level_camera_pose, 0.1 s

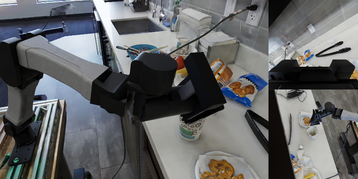R 170 271 348, 93 11 34, 23 55 -80, 38. Camera 445, -2 56 83, 100 3 0
R542568337593511534523555420038

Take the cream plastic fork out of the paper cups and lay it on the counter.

R542572338593517532518557419038
